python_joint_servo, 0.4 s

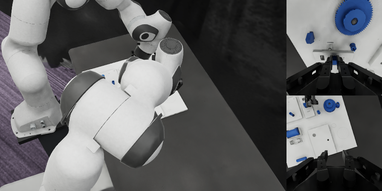R joints -34 21 65 -133 -22 150 -69, 460 62 160, 7 20 -98, 94 -34 0, 40. L joints 6 24 -1 -127 7 123 -43, 421 310 41, -46 5 -88, -4 -100 -4, 11. Camera 86 -585 1140, 24 54 -80, 91 -41 0
right.servo_j([-0.600, 0.360, 1.143, -2.329, -0.376, 2.615, -1.207])
right.gripper.move(0.040)
left.servo_j([0.109, 0.420, -0.017, -2.212, 0.126, 2.154, -0.750])
left.gripper.move(0.011)

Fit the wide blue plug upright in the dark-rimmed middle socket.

left.servo_j([0.110, 0.412, -0.017, -2.215, 0.125, 2.150, -0.749])
left.gripper.move(0.036)
